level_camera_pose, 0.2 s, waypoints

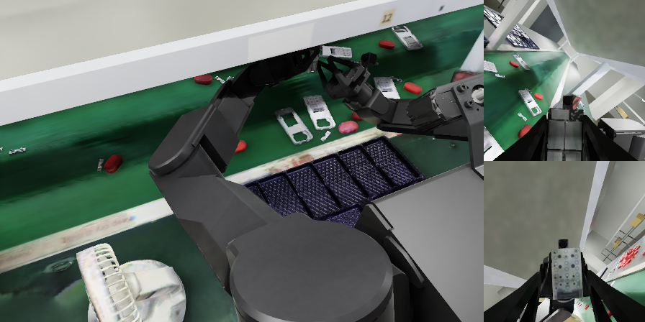R 203 513 735, -76 -59 27, -32 70 64, 49. L 164 490 745, 84 -6 54, 35 -70 -62, 37. Camera 747, 0 77 64, 100 0 0
R551628434424441527468570564049 L541623436584494554535430438037

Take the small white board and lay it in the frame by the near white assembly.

R550627434424440526466569564051 L541620437584493554534431437033
